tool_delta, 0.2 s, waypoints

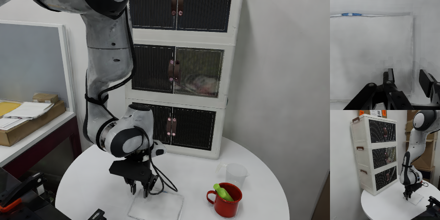R -72 594 607, 1 100 -1, -94 1 33, 42. Camera 624, 1 39 92, 100 -3 0

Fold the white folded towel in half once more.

R498504503498499501499
